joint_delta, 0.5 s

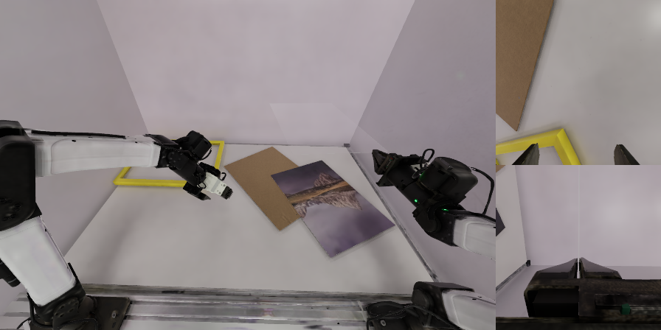R joints -1 59 22 36 -8 91, 360 -383 260, 99 12 -3, 3 -1 100, 1. L joints -37 103 75 -35 6 83, 333 128 109, 28 -34 -90, -79 45 -42, 59. Camera -89 6 590, 76 0 -66, 2 -100 1

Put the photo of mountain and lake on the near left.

R500500500500500500499 L414488473644481481495
